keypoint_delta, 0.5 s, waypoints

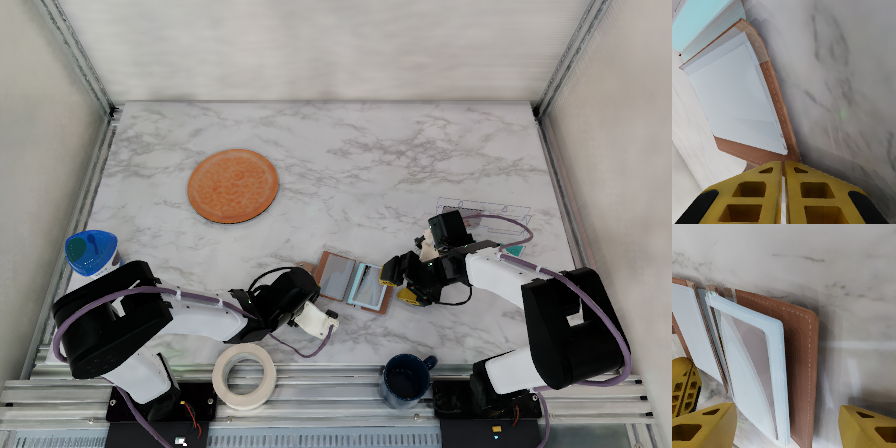R 130 917 386, -62 78 8, 73 61 -30, 50. L -40 932 387, 39 72 58, -50 69 -52, 0. Camera 944, 1 86 51, 100 -1 0

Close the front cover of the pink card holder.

R498499501504505498498499500 L495509497494510488496512489
